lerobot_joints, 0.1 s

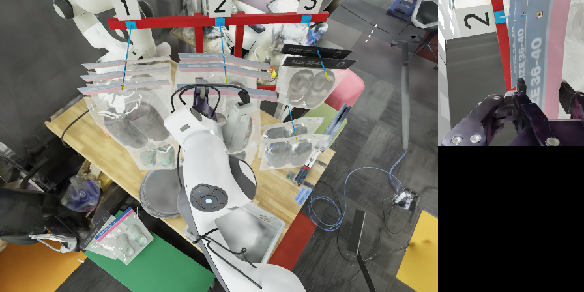R joints 21 -7 -11 -86 -35 152 -48, 686 79 885, 96 -12 -23, -21 18 -96, 40. Camera 190 140 1439, 49 -12 -86, -22 -98 1
{"j1.pos": 21.5, "j2.pos": -7.0, "j3.pos": -11.1, "j4.pos": -86.1, "j5.pos": -35.2, "j6.pos": 151.6, "j7.pos": -48.1, "grip.pos": 46}

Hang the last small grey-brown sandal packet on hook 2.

{"j1.pos": 21.5, "j2.pos": -6.7, "j3.pos": -11.2, "j4.pos": -85.8, "j5.pos": -35.0, "j6.pos": 151.5, "j7.pos": -48.4, "grip.pos": 0}
